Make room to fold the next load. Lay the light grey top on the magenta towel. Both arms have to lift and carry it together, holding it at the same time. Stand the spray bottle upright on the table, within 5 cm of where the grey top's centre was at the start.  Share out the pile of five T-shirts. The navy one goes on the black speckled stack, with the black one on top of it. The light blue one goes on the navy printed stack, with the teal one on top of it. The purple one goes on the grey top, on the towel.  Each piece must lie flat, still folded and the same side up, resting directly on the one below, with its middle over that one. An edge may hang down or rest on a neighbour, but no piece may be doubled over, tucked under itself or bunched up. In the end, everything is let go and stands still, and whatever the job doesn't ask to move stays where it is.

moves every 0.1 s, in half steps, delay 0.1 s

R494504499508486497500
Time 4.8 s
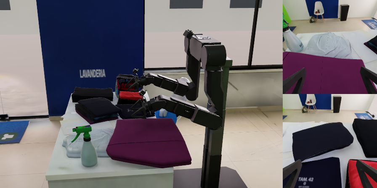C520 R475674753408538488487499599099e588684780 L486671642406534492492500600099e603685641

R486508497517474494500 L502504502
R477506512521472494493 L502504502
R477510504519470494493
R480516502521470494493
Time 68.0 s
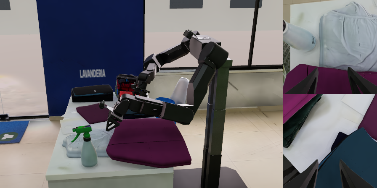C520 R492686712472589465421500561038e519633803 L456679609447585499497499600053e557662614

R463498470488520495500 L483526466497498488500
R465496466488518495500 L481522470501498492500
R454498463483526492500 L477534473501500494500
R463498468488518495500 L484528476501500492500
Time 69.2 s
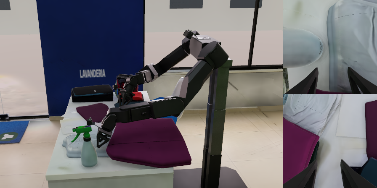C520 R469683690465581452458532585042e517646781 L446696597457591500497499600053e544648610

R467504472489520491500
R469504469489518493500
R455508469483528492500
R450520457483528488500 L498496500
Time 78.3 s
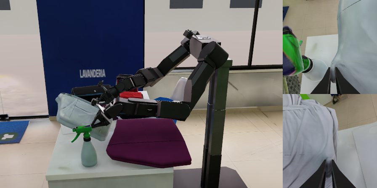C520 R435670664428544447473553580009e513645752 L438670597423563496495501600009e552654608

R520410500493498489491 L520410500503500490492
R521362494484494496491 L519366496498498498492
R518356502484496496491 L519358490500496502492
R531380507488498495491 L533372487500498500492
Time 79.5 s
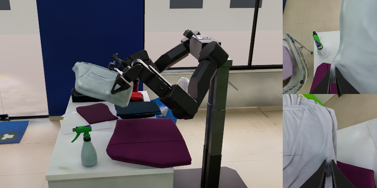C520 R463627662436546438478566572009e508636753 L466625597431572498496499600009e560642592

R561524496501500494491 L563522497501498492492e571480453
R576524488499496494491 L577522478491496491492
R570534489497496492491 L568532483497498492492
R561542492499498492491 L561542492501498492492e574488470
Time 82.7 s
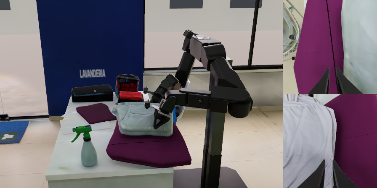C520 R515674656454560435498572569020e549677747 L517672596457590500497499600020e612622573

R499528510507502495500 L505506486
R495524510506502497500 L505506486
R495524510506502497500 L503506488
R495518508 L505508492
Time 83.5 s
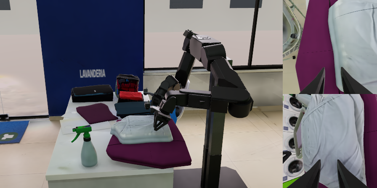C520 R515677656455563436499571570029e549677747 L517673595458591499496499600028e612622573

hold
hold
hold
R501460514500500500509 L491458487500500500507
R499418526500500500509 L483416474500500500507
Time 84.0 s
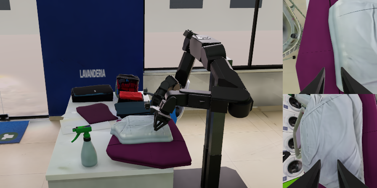C520 R515677657455564438501570572030e548676747 L518672595459591499495499600030e612622573

R486410541501498510509 L459408472495498510510
R481420550502496518505 L446422474492496515507
R487458549506498515500 L465462492497498508500
R495480546507496511500 L464490500497494510507
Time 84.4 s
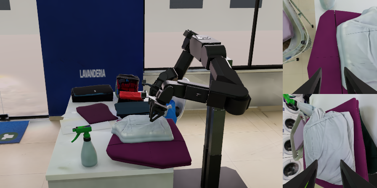C520 R511666667452566442499565576040e538671750 L511657590454589496494501600040e608618572

R493488552509496511500 L453500505496490518507e469526505
R479488570512500515500 L448504519500492520500e467538509
R488484541505500511500 L473504511499496510500
R490480535505498513505 L464504514501494512507
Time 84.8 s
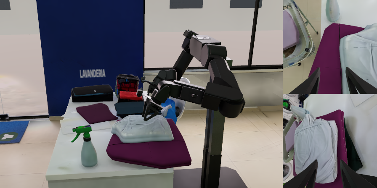C520 R509667679449569449496558581040e536670759 L503656589445583490487504599046e603623573

R489480549509496513505 L451504507496490518507
R477482570512498515500 L440508520500492522500
R481480542505500513500e498494538 L464510514501496512500
R490480537505498513500e509502533 L464510514501496510507
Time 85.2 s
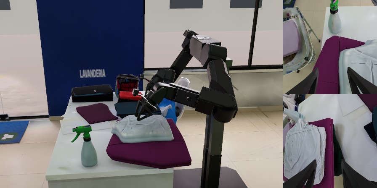C520 R506667690444570455492550586044e533667768 L494656590436575483480504598052e597631576

R491486549505498509500 L449504507496490518507
R481488570511500513500 L438508518500490520500
R487486549505502509500 L464512518501496510500
R490482539505498511506e527510533 L465508510499496512507
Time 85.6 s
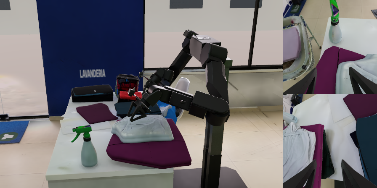C520 R503668701441570461490542590044e535666778 L485657591429567478473504596058e590638580

R485476547506496515506e536512542 L451502505494492519507
R484490573507504511500 L440508514498490520500
R489490549505502509500 L462514520501496508500
R490482541503500508500 L465512510501494510507
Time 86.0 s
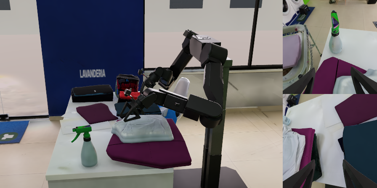C520 R499667712436569466487534593049e539666788 L476658592423557471467503594064e584644584

R489484547507496511500e523494547 L454504501496490520507
R482488575513500513500e531488568 L445512508498490520500
R493492548505502507500 L464516516499496510500
R492484539505500509505 L465520504500498504500
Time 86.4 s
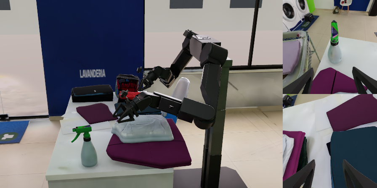C520 R496667723432568472485525596049e543664799 L468659592419547464460501592070e578650590

R487482547507498513505 L454514495497496508500
R482486573511500513500 L444518494499494508500e456522536
R493490548507500509500 L463520510e471520529
R492484541505500511500 L468528499
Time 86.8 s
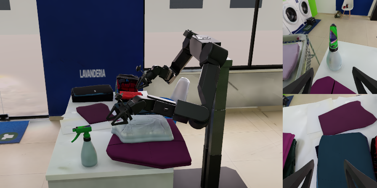C520 R492667734428566477484517597053e547659809 L460662591418542461458501591070e572653594

R487484545507498513500 L460524482
R485488569513502511500 L454526475
R491488543507500509500 L467524490
R493488529503500506506 L474524497
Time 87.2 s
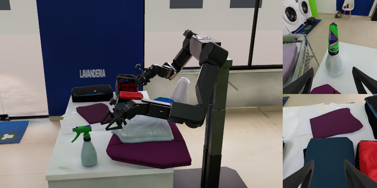C520 R489667745424562482484508598053e551654818 L454667588418541460457501590070e568654597

R495490528505498507506 L474520495
R492490533507500509500 L474516497
R493494525504500504500e520494516 L476514501
R496494516502500504500e517500510 L479514504
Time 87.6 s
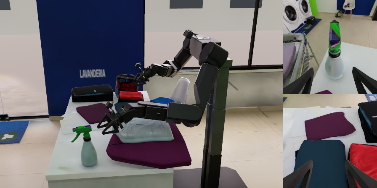C520 R488666751422560484483503598058e554651823 L450670585418541460457501590070e564654599

R494494515 L483510504
R494496515504500504500 L485508505
R494496515 L485506506
R494498517504500502500 L483506508
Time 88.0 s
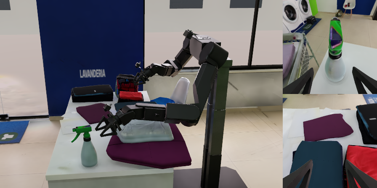C520 R487665754420558485482501598058e557650825 L448673584418542460456501590070e563653600

R494496515 L483506508
R497496510 L487502509
R498498504 L491500509
L493498511
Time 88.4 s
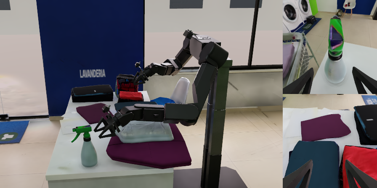C520 R486665756420558486482500598058e558648827 L446674583419542460456501590070e561653600

L493496511
L493496511
R498496498 L493496511
L493494509
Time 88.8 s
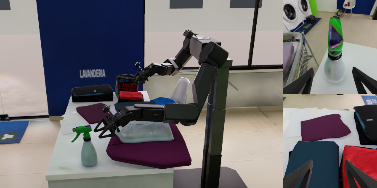C520 R486665756420558486482500598058e558648827 L446674584418542460457501590070e561653600

L495496508
L498498504
hold
hold
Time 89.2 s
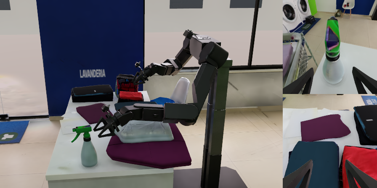C520 R486665756420558486483500598058e558648827 L445674585418542461457500590070e560653601

hold
L476510495
L455518491
L450528483
L460534476
L485530474
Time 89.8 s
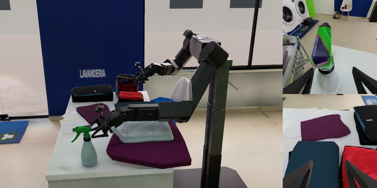C520 R486665756420558486483500598058e558648827 L436675584416540463459500591070e553650604

L494524479
L489518487
L491512491500500498460
L496508496500500500460
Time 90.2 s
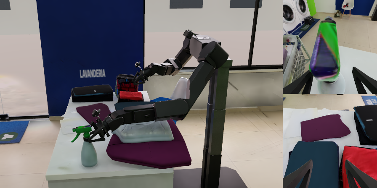C520 R486665756420558486483500598058e558648827 L433678581417541462458500591063e549648605

L505508494500498500460
L504508496500498498464
L504508496500500498465
L504508498500500498464
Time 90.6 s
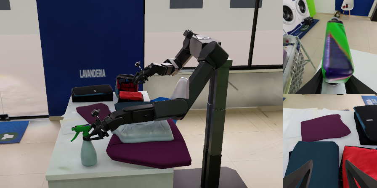C520 R486665756420558486483500598058e558648827 L433678581417540462458500591036e548648605

L508494499
L510480499
L512462501
L512446503
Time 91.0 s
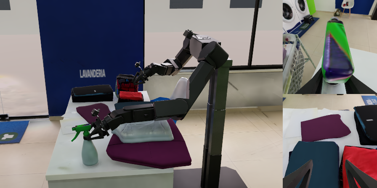C520 R486665756420558486483500598058e558648827 L434678583418543462458499591036e549648605

L507450495497500506490
L501460488495500508490
L499472490
L499476490
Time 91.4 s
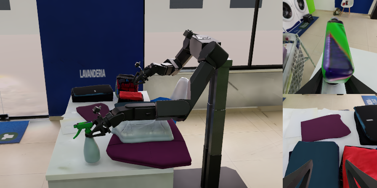C520 R486665756420558486483500598058e558648827 L435675584418544463458499591036e551649604

L499476490
L499476490
L499480488
L501486490
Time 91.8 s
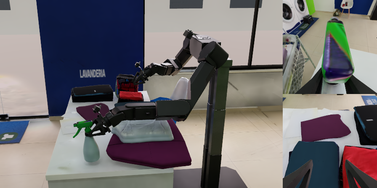C520 R486665756420558486483500598058e558648827 L435674584418543463459500591036e551649604

L498490496
L498492500
L498496500
L498496500
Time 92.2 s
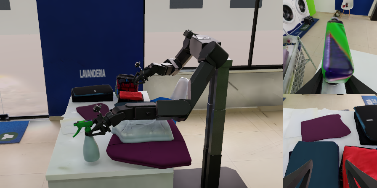C520 R486665756420558486483500598058e558648827 L435673583417542462458500591036e551648603

hold
hold
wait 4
L497498530500506498490
L494494560500512498490
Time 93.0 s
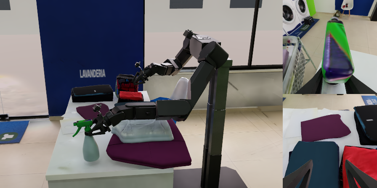C520 R486665756420558486483500598058e558648827 L435672583417542462458500591036e551648603

L490492573500514502490
L493504582500514500490
L495516590502516496490
L495518590502516496490
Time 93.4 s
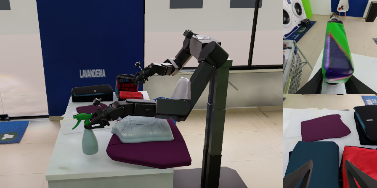C520 R486665756420558486483500598058e558648827 L434667592415540467464500593036e551649604

L495518588500514498490
L495518588500514498490
L496518580502514496490
L495522584502514496490
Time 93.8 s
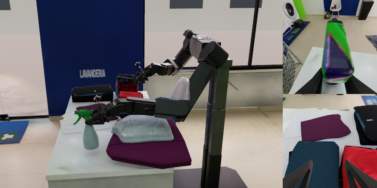C520 R486665756420558486483500598058e558648827 L432668606412541474472500596036e550651607

L497526586500514498490
L498528578502512496490
L498528580502514496490
L498528574500512496490
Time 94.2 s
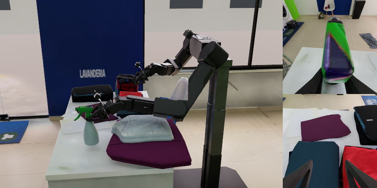C520 R486665756420558486483500598058e558648827 L431669618411541480479500598036e548653611

L499526570500510498490e497522532
L500524558502510498490e499520528
L503528547504506496490
L503530530
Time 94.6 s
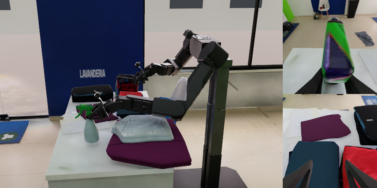C520 R486665756420558486483500598058e558648827 L429671628410541485484501599036e546655615

L503524524
L503532524
L504538517
L507538513
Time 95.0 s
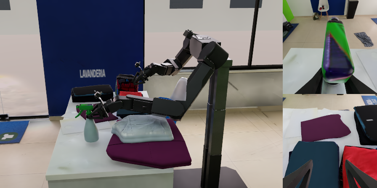C520 R486665756420558486483500598058e558648827 L429672630410540485484500599036e546656617

L508540515503502494490
L506540517
L506536517
L506534515503500494490
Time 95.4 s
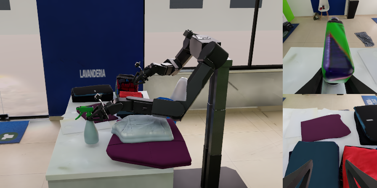C520 R486665756420558486483500598058e558648827 L429674629410540485484501599036e546656617

L506536515
L504536517
L506538515503502494490
L506532515
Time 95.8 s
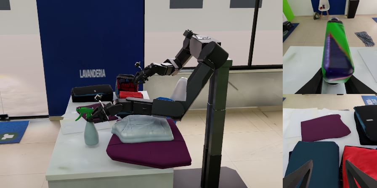C520 R486665756420558486483500598058e558648827 L429676629410540485484501599036e546657618

L506528515
L506526517502502496540
L506524517502502496540
L506520515502502496540
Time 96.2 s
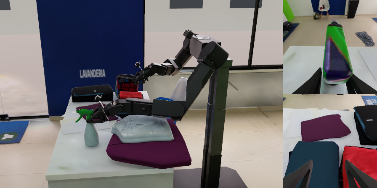C520 R486665756420558486483500598058e558648827 L429677630410540485484501599051e546657618

L505516509502502496526
L506516505500500496511
L504510502
L502506502
